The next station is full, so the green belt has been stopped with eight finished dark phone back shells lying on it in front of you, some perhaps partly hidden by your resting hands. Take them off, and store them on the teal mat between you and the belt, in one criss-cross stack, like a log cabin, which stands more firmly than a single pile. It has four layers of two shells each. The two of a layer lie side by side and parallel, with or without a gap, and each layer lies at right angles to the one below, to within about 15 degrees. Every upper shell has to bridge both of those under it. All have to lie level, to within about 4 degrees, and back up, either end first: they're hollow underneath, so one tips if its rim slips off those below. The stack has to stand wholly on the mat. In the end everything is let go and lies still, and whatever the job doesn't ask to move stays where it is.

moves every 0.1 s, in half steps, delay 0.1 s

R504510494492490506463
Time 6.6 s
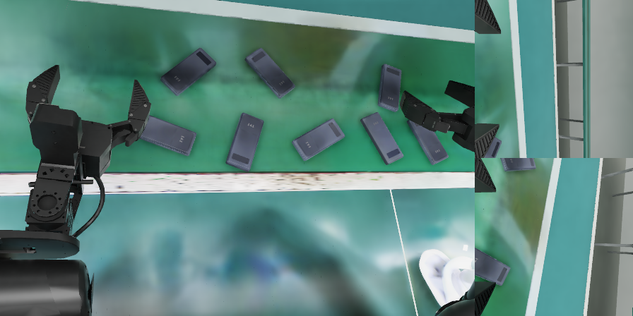C565 R629640353473557577594500533108e634635232 L486644341506525597600500494108e484637193

R507520490485480511462
R518510495479470519467
R512498499472458529481
R520498499461466520500
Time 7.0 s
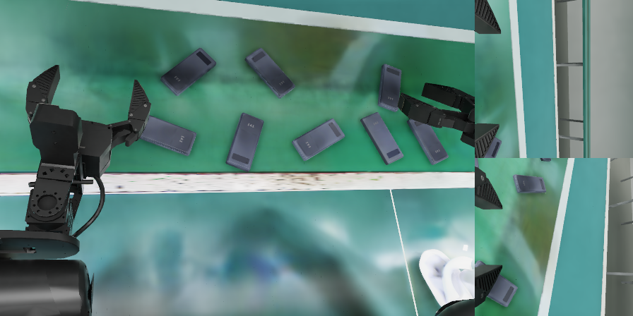C565 R627643350451561562585517550073e644630237 L486644341506525597600500494108e484637193

R516510495451472509500
R503522488452484491500
R507532486459498476500
R499530486471500474500
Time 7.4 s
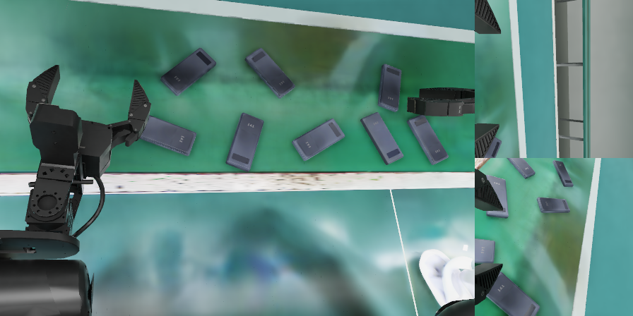C565 R629647347443577529577537552071e662612254 L486644341506525597600500494108e484637193

R501524488479500477500
R505524486480504471500e566374536
R509524480476506465500e551368551
R511534473473506450500e530366570
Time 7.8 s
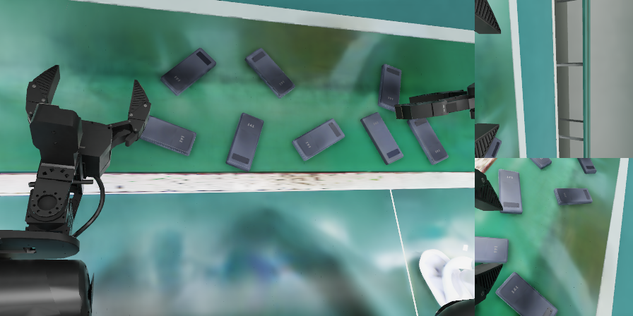C565 R627653346453586519580533550071e668599261 L486644341506525597600500494108e484637193

R518542467469508440500e503374586
R526546463469506434500e479394593
R532544466472504430500e459416594
R535532474479502439500e458440578
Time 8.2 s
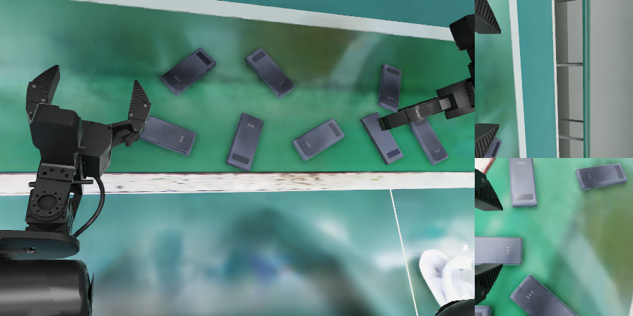C565 R626661341479598506588516545071e668586272 L486644341506525597600500494108e484637193

R529522484487500451500e459458562
R518508495493498474500e476476535
R506500502498498492500
R504498504
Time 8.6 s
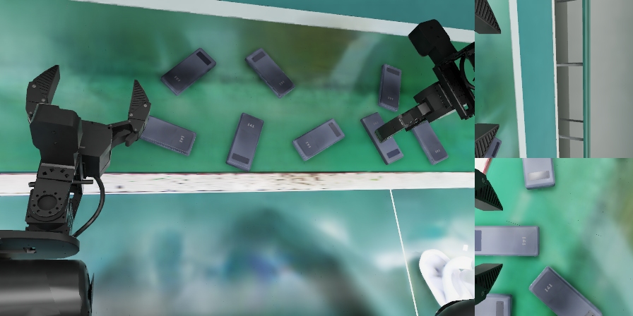C565 R630664339500600500589500545071e663580280 L486644341506525597600500494108e484637193

hold
hold
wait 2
R502520500 L506498504494504500462
R504538500 L514496507490506501462
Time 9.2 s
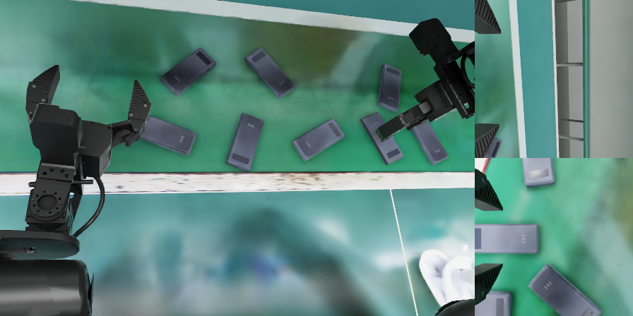C565 R631665339500600500589500545071e663580280 L487645341507527596600500493105e482637195

R502544496 L521484515486510503466e444500541
R500540498e502496500 L529486520480514503479e433500563
R498530498e502488502 L531482522480516507494
R506518500 L533482522480516505500
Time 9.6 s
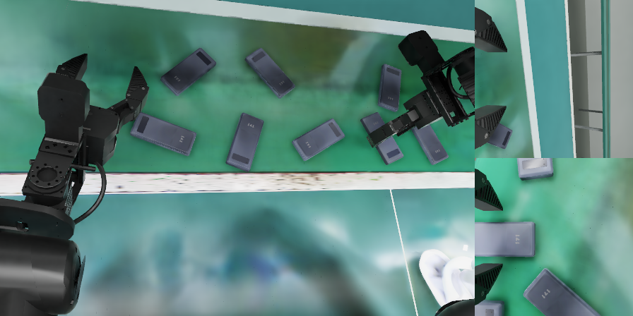C565 R630674338500600500589500545071e663581280 L492644344514541590599500484071e474637206

R504508500500500500464 L533484524480516505500
R500502500500500500464 L531486524480516505500
R500500502500502500471 L533490524480516507500
R500500498500500500488e502480504 L531494524480516507500
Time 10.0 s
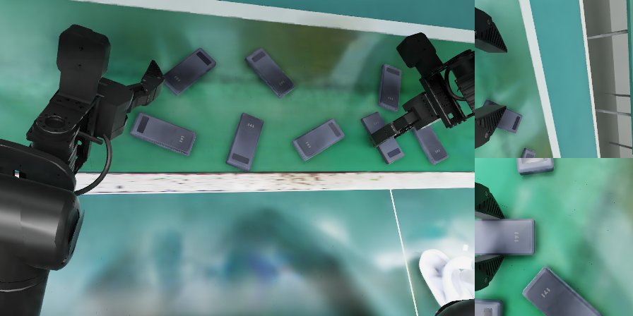C565 R631674339500600500589500545047e663580280 L498643348522556580596500473071e469636224

R502478500500500500488e506468504 L533498524480516507500e475470601
R502460498500500498488 L531502522478516509500e475462599
R481460487502504498490 L525504523477516511500
R458474468500506500490 L527504523479516511500
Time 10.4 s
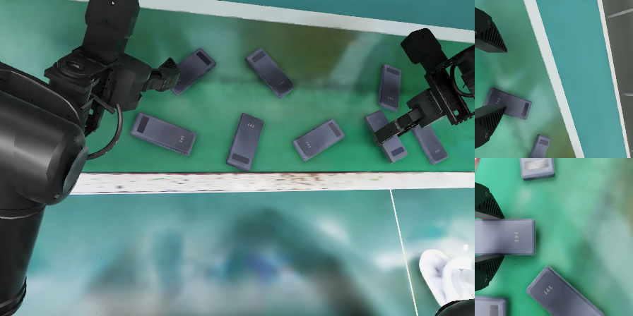C565 R629668338500600500590500544047e664576280 L507644351528569566592499461071e463629244

R427482440498510500490 L517514525479514513500
R406480423500514500490 L521518525479514513500
R397484410498514500490 L527520521479514513500
R397486408498514500490 L525522521479514513500
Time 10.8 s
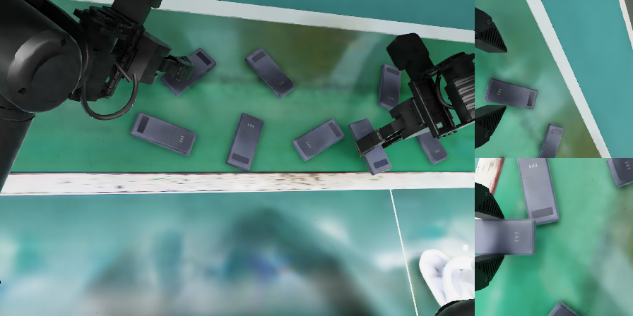C565 R614664327500600500593500536047e666576278 L511647354529579554588500453071e457617258

R395492408498514502490 L527526519477516513500
R395496408498512502490 L525528519477516515500
R393500408498512500490 L525530521481514517500
R389502406498512500490 L527532519481514517500
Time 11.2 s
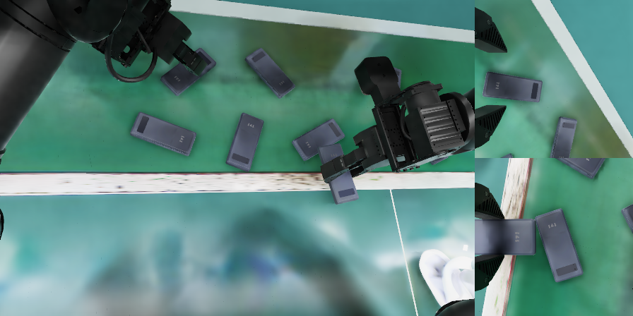C565 R590662308501600501597499523047e663581279 L517653359525590536582500443071e460601274

R389508404498512502490 L529536516479516517500e537416562
R389512406498512502490 L525536519481516517500e547412561
R400514415498512500490e426532542 L511538523485512517500
R410514421498510502490e422524542 L511538519487510517500
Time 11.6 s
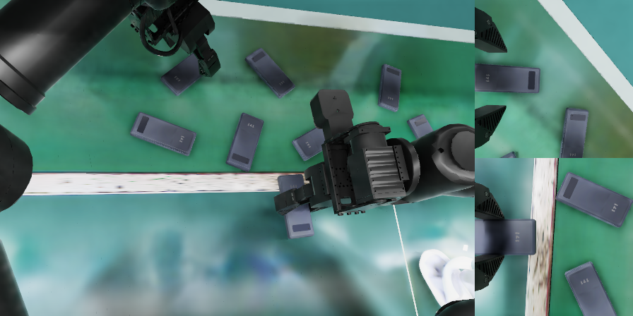C565 R568665291500600499599500511047e653589285 L524660362520596521575499434071e470588285

R441510449 L509528511489508511500
R462508462500502500490 L506516508494506508500
R483504481 L494510508498502506500
R495502490e489490511 L498504504e506486504
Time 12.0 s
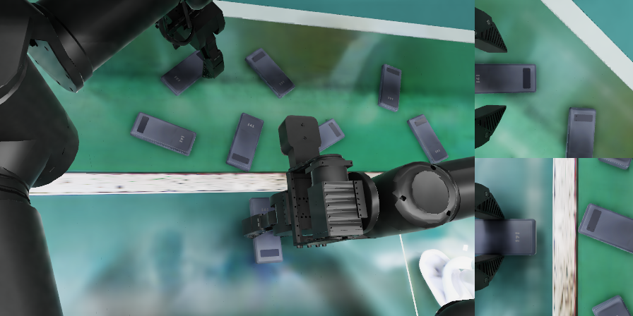C565 R559666283499600500600501509047e643592289 L526664364515598515572500430071e478583289

Re495484510 Le498488502
L494498504
hold
hold
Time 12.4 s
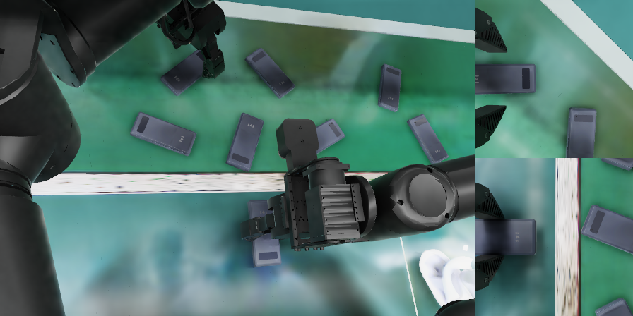C565 R560666283500600500600500509047e643591290 L525664364514598515572500430071e479581290

hold
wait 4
R500512500 L498516498500498500500
R498524500 L498534494
R500530498e489486511 L500540492500496498500
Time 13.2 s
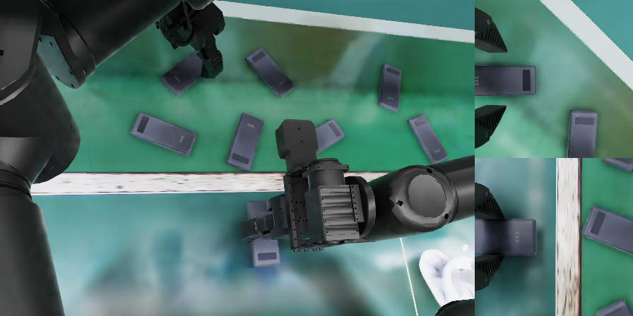C565 R559668283499600500600501508047e642591291 L525667363514598515572500431071e478583289

R502530498e487478515 L500536496
R506520504 L502526498
R506514504 L502518500e506496502
R502508502500500498516 L502510500498500500463e506490504
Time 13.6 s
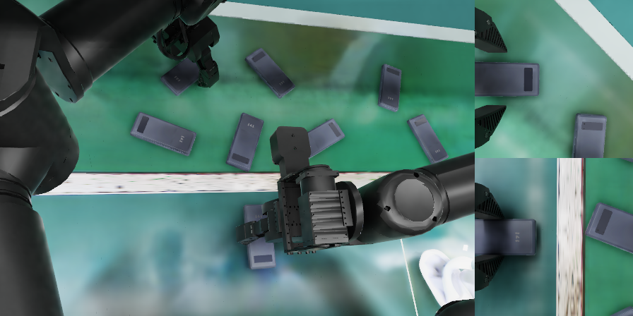C565 R559672283499600500600501509047e641588293 L526673362515598515573499432071e478585289

R502506502500500498516e489474515 L494504504500500502463
R500504500500500500514e487466517 L500502502500500502470
R504500506502500500506 L500502500500500500487
R504480502 L500482500500500500487
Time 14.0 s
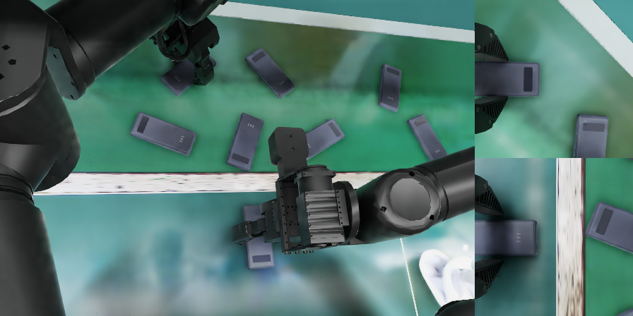C565 R559673283500600500600501508061e640585294 L525673363514598515574500432047e479584289

R502460500 L500462500500500500487
R525464519500498500500e524450503 L507460482502494500490
R552478537502494500500e550442493 L510474460502488500490
R599480563504492498508 L520482423498480496490e453544474
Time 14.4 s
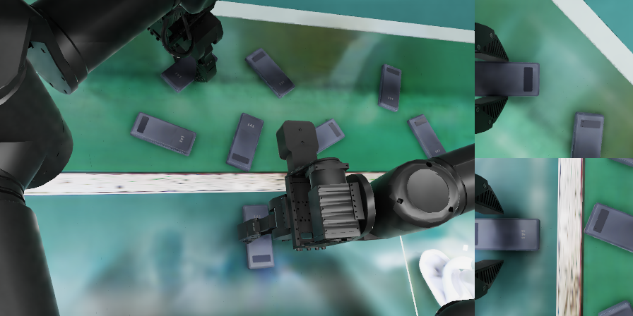C565 R564667285499600499599501511062e646578292 L525667359512598516577502436047e475585288

R622476575500490498508 L527478403500474496490e446560461
R636478585502492498507 L520478389500468498490e433564448
R635480589502492500500 L521476371500464500490e419566436
R638486585502492500500 L518478355498458500490e410560425
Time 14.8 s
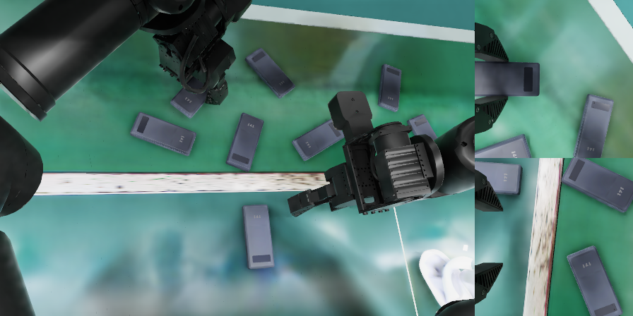C565 R588663299499600498598501521070e663568282 L530664345512597520585500448047e465593281

R638488587502492498500 L515484339494456502490e412552421
R638494583502492498500e538498454 L513498330492460504490e426544426
R636496585502492498500e526502465 L524508351494472502490
R636502581500492500500 L526504379498474498490
